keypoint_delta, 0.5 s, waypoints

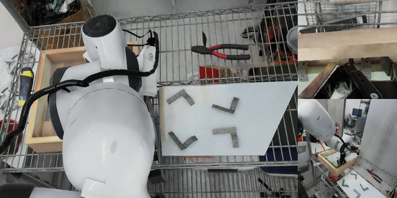R -201 825 420, -5 100 0, -2 0 -100, 50. Camera 866, -14 88 45, 99 16 0

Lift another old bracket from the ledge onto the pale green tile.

R499496502495501503500499494
